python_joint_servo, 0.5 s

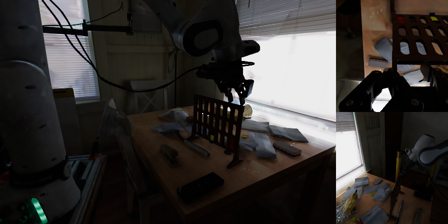R joints 25 3 -13 -130 14 157 -25, 612 140 262, 38 19 -90, -44 90 0, 45. Camera 260 -430 422, 15 94 -31, 99 -16 0
arm.servo_j([0.433, 0.050, -0.220, -2.263, 0.244, 2.741, -0.436])
arm.gripper.move(0.045)

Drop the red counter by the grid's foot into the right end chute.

arm.servo_j([0.452, -0.146, -0.183, -2.461, 0.101, 2.759, -0.262])
arm.gripper.move(0.046)
